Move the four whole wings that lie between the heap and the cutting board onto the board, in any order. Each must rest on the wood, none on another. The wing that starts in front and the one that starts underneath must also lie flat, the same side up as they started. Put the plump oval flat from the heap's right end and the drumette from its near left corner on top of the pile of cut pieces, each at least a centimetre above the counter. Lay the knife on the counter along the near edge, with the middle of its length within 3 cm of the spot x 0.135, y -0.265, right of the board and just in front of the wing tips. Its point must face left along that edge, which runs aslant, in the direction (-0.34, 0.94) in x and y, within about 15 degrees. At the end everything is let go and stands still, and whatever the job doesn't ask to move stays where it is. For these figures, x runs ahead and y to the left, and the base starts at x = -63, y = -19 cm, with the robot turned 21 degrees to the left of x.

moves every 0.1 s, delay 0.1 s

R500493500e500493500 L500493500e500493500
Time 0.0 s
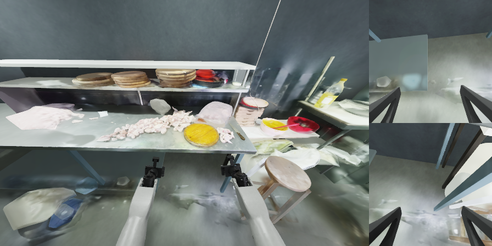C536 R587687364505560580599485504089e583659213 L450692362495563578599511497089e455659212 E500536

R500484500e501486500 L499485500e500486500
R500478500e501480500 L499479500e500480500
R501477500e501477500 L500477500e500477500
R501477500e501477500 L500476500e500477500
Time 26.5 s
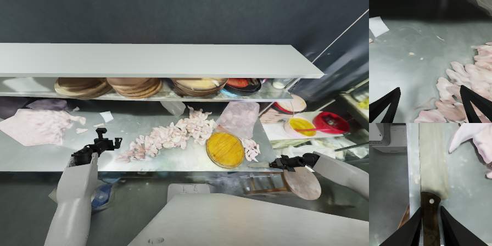C559 R659700283466594502501498600027e670573204 L382660315499571570600500501089e413632173 E500558

R499503497
R501500499499500500518
R501498501500500500518
R501498500500500500514
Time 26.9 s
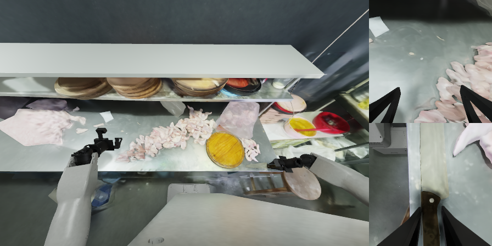C559 R658701282465594501500499600042e668576202 L382660315499571570600500501089e413632173 E500558

R501500498
R501500498
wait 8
R505484499
R509473500
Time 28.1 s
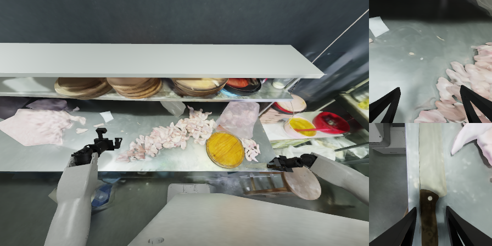C559 R658700282464593502502499600043e669573204 L382660315499571570600500501089e413632173 E500558

R513475498
R501476504499498496500
R490484504
R480477504498497497500
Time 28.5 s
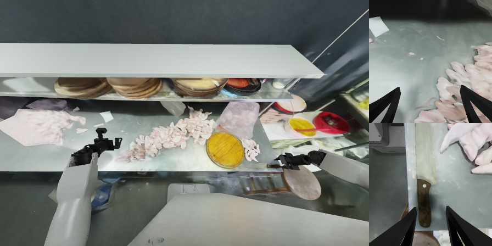C559 R660691285466594502500498600043e672562208 L382660315499571570600500501089e413632173 E500558

R463473517499498494500
R443469527499496490500e500497505
R440474529501495494524
R454484525502498497524
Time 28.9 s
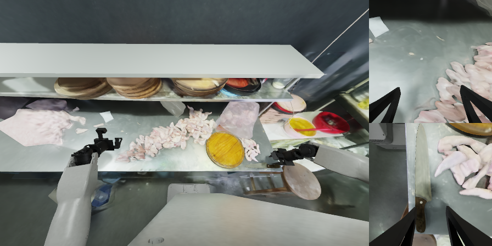C559 R642680293476597499495499600053e673557213 L382660315499571570600500502089e413632173 E500558

R473494512501500499515
R474494511501500499500
R474489516501499497500
R476488519
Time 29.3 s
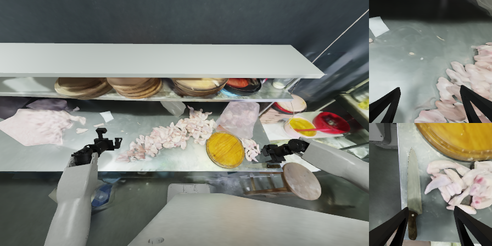C559 R635680294480598497495502600067e671569208 L382660315499571570600500501089e413632173 E500558

R473489520503498499500
R473492517501498497500
R474493516
R469491520502498500500
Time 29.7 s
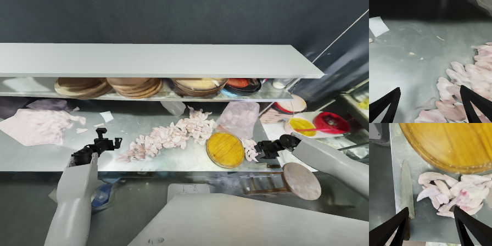C559 R625678300483599498492501600067e668579209 L382660315499571570600500501089e413632173 E500558

R469491520501497497500
R464491525502497497500
R458491527503497498500
R456492528503496499500
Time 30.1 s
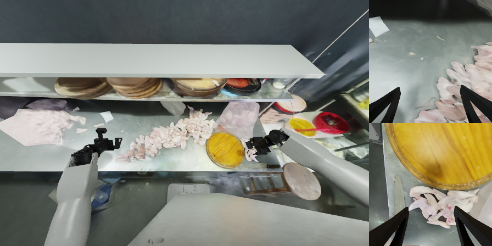C559 R612677307489599497487501599067e661593214 L382660315499571570600500501089e413632173 E500558

R459491526502497499500
R449490533502496497500
R436491540503494496500
R422490549503491496500e452542560
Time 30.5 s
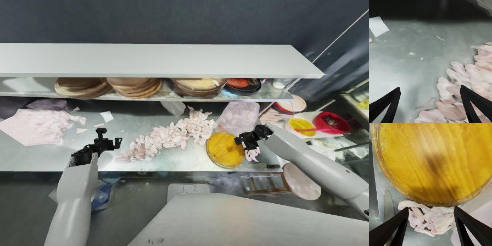C559 R597676315493600497481501598067e653605224 L382660315499571570600500501089e413632173 E500558

R411489554503489496500e445539571
R407487560502484495500e438532583
R400484566501480495500e431524593
R394481572499472495500e423515604
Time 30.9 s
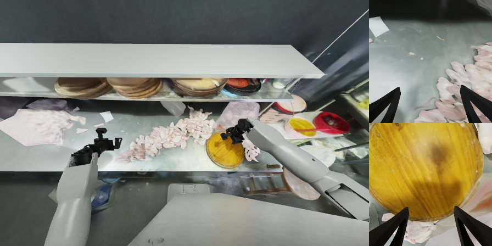C559 R580676324496600497473502596067e642613237 L382660315499571570600500501089e413632173 E500558

R388479577497465494500e414505613
R388481580496461494500e409496615
R387483582496458493500e403487616
R405495570497464493500e416485598
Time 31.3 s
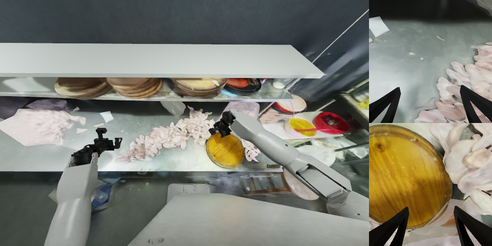C559 R561676335498600493455505589067e629617254 L382660315499571570600500501089e413632173 E500558

R424506557498470494500e431484580
R443504544499477495500e447484561
R461500532500485496500e463487542
R477494521501493498500e479490524
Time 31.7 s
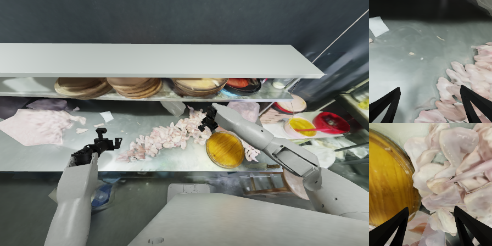C559 R542680348507599490433512573067e613616272 L382660315499571570600500501089e413632173 E500558

R492493510
R502496504
R503499500
hold
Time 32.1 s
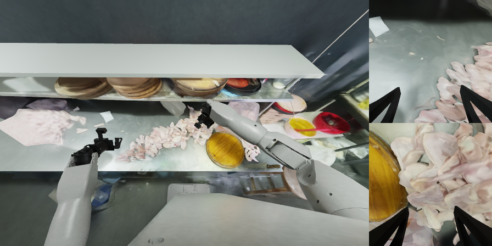C559 R539677352506599492432510572067e609614277 L382660315499571570600500501089e413632173 E500558

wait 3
R500502495500499500500
R501505490
R502516490
R502524493e505497499
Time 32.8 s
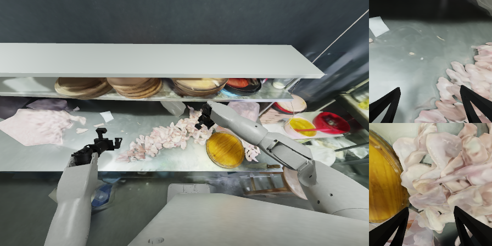C559 R540680349506599492431510572067e610614276 L382660315499571570600500501089e413632173 E500558

R503527496e503496501
R504524499
R505513506
R503510501
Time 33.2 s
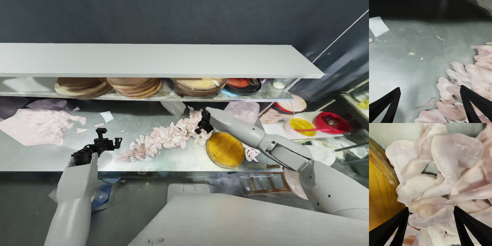C559 R542691348507599491432511572067e610615275 L382660315499571570600500501089e413632173 E500558

R502507499
R504508497e505496500
R504506497e505494501
R505503499
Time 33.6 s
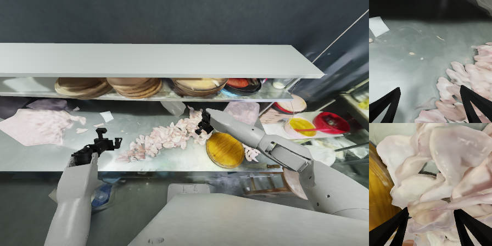C559 R541694347506599492431510572067e611615275 L382660315499571570600500501089e413632173 E500558

R504500501501500500494
R503499501500500500494
R503499500500500499488
R502498500500500499488
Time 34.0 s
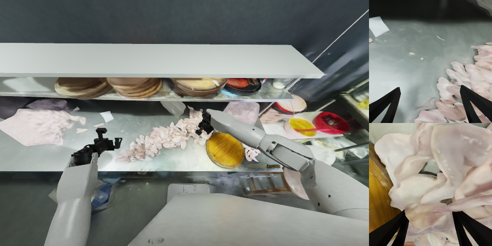C559 R542694347505600493431509572062e611614275 L382660315499571570600500501089e413632173 E500558

R502499500500500499488
R502499500500500500488
R501499500500500500488
R501498500500500500494
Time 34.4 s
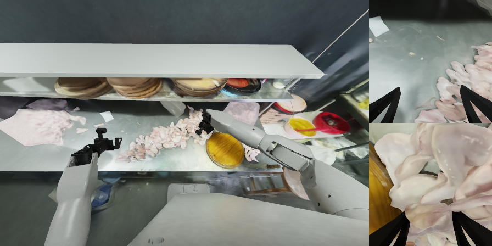C559 R542694347505600493431509572058e611614275 L382660315499571570600500501089e413632173 E500558

R501498500500500500494
R501498500500500500494
R500499500500500500504
R501497499
R502495498
R506493497
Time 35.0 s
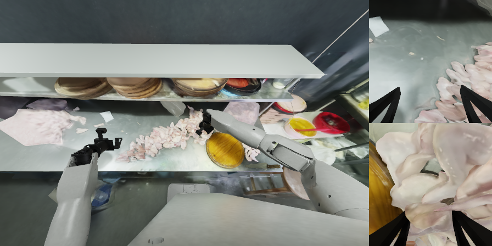C559 R543694347506600492431510572058e613614275 L382660315499571570600500501089e413632173 E500558

R507491497
R508486496
R510482495e517486501
R513477493e522483500
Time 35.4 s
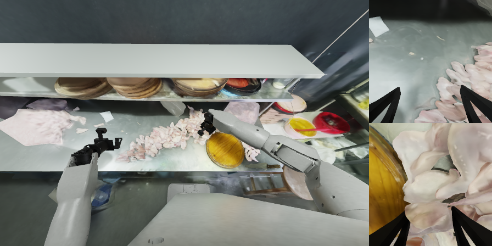C559 R546691344507599491431511571058e616612274 L382660315499571570600500501089e413632173 E500558

R516473494
R510479501
R503490503
R496497502
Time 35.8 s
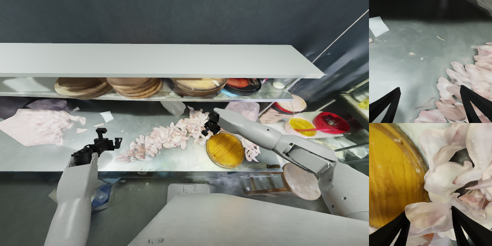C559 R552685341507599492431511572058e623608272 L382660315499571570600500501089e413632173 E500558

R495498501
R495497501
R497498501
R498498501
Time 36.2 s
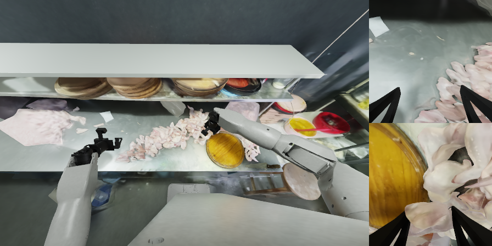C559 R551685342507599492431511572058e623608272 L382660315499571570600500501089e413632173 E500558

R499498501
R499498501
R500498501
R499498500
R500498500
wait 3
R514500491503499500500
R528501482506498500500
R549503471508497499500
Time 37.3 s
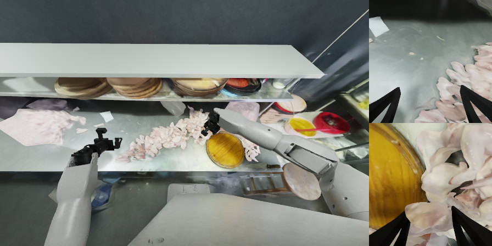C559 R551683341505600496429506571058e626607271 L382660315499571570600500501089e413632173 E500558

R558508466507498499500
R544507473505499499500e538485465
R541505472505498500500e536483465
R527503480505498500500
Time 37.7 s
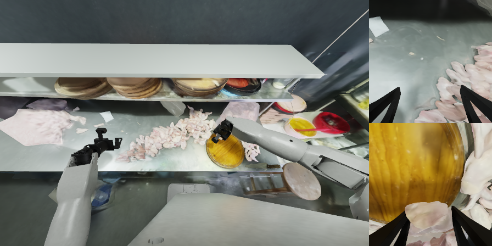C559 R568685332505600506428500569058e642602258 L382660315499571570600500501089e413632173 E500558

R532502477506497500500
R528502481504498500500
R537504476505498500500
R529504481503498499500
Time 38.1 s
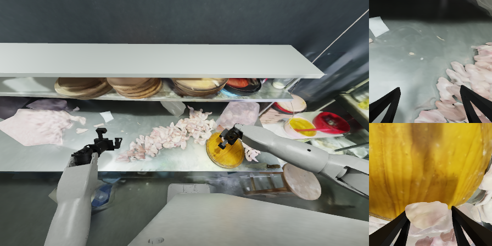C559 R579686325503599516426491566058e652595247 L382660315499571570600500501089e413632173 E500558

R534504475504497500500
R526503481503498500500
R522512483503498500500
R518523487
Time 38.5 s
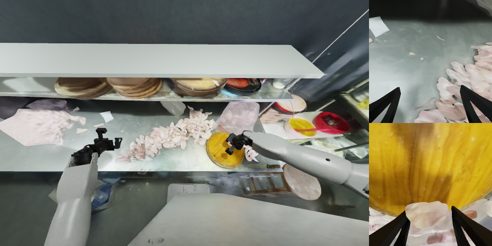C559 R589687319502598522424487563058e658590239 L382660315499571570600500501089e413632173 E500558

R508521491
R504515492
R500506497
R498502499
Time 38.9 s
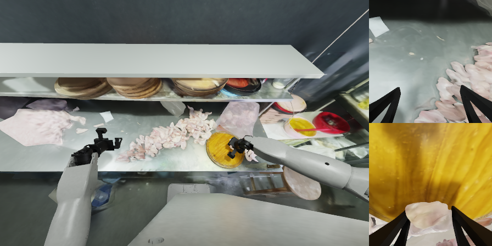C559 R592694316502598521424488563058e659590237 L382660315499571570600500501089e413632173 E500558

R500500500501499500520
R500500500501499500520
R501500499500500500514
R501500498
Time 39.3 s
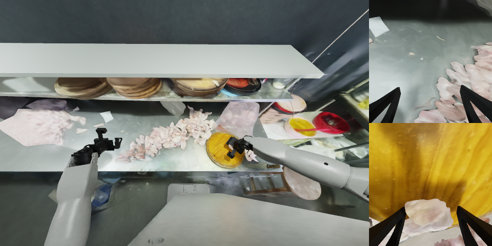C559 R591694317502597522423487563077e659591237 L382660315499571570600500501089e413632173 E500558

hold
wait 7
R500484496
R499469493
R478466501500495500500
